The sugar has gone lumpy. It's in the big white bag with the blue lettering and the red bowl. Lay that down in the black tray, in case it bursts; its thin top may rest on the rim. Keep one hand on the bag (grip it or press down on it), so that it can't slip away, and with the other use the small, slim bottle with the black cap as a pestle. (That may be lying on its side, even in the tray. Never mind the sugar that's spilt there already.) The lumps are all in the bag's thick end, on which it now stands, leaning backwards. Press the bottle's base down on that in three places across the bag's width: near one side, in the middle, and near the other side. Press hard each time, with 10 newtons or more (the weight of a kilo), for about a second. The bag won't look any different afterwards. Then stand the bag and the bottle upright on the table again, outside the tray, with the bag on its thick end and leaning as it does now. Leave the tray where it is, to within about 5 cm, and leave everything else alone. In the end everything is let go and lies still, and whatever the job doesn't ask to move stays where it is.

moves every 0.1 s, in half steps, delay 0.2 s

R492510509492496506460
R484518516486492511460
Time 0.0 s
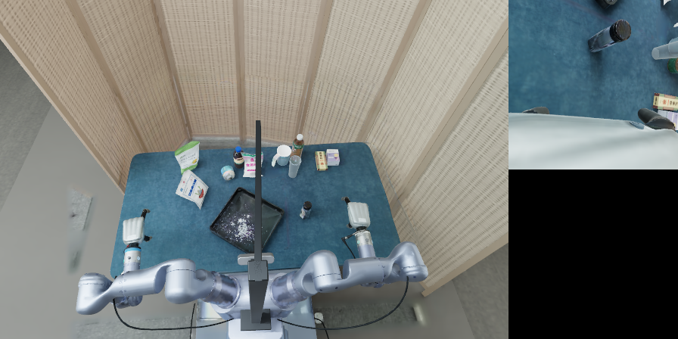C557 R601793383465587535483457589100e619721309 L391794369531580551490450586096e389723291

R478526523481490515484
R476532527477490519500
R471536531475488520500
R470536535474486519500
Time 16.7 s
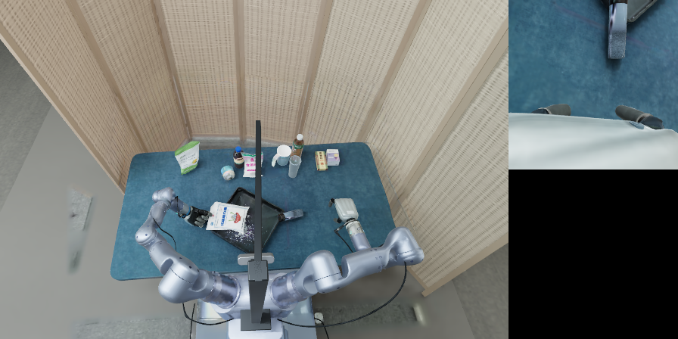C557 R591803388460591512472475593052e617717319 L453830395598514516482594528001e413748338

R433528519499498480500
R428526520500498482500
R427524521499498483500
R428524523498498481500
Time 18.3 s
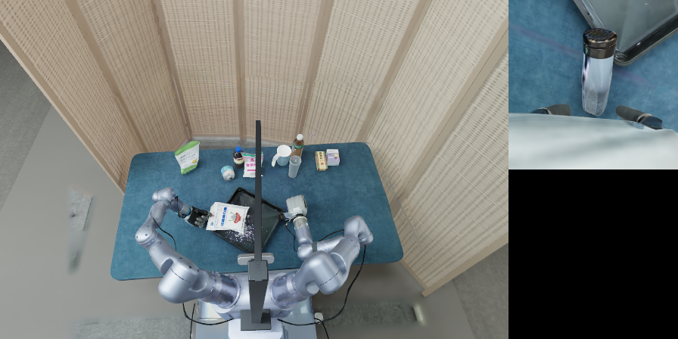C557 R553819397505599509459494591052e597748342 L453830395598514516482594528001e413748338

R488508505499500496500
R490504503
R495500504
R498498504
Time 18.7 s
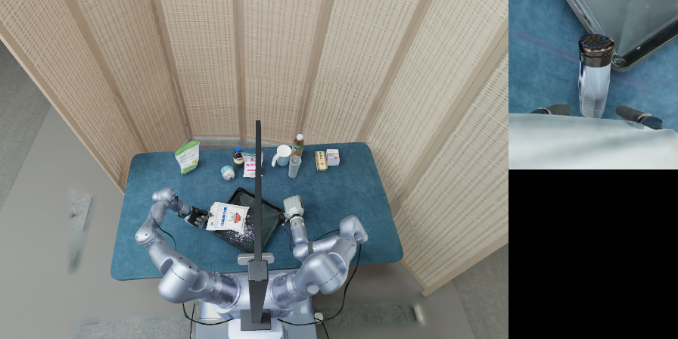C557 R550821397510599509459496591052e593751343 L453830395598514516482594528001e413748338

hold
hold
hold
hold
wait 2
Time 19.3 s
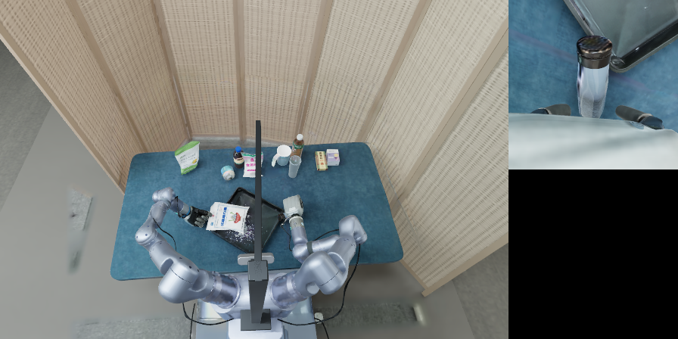C557 R550821398510599509459496591052e593752344 L453830395598514516482594528001e413748338

R497518500
R494532499
R493532495
R495526494
R496522495
R496520495
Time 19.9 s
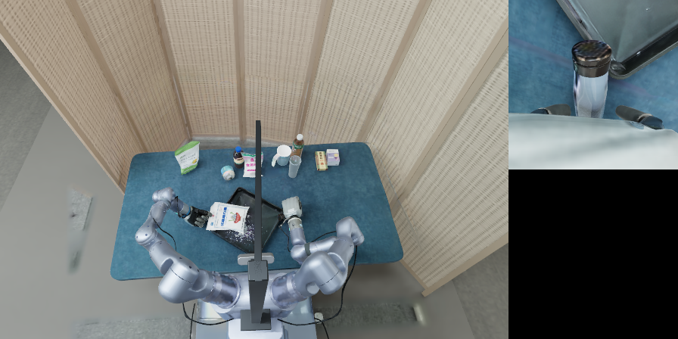C557 R549825398509599509459495591053e591754343 L453830395598514516482594528001e413748338

R497518497
R497518497
R497516497
R499512496
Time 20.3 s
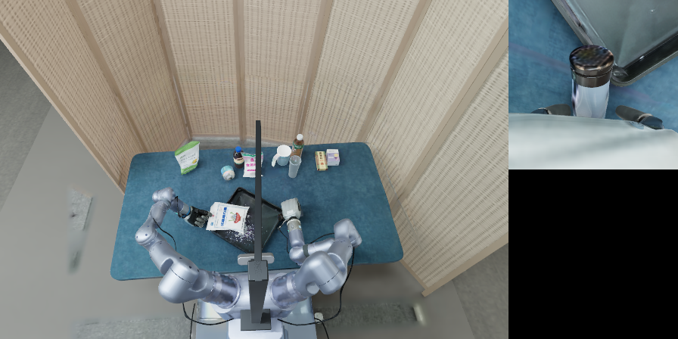C557 R548829398509599509459495591053e589757342 L453830395598514516482594528001e413748338

R500510497
R500510497
R500508497500500500460
R499504496500500500460
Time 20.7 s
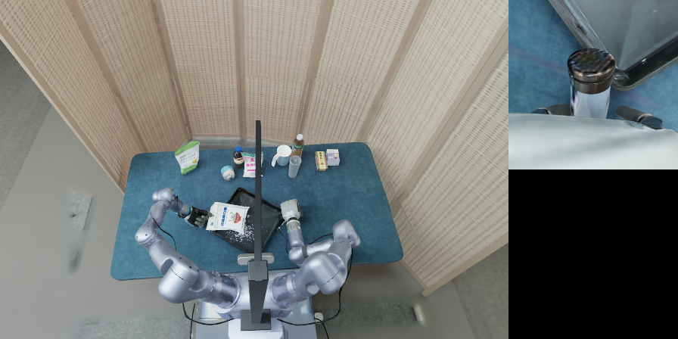C557 R548831398509599509459495591053e589758342 L453830395598514516482594528001e413748338

R500502497500500500466
R500502497499500498467
R500502497499500498467
R500502497500500500467
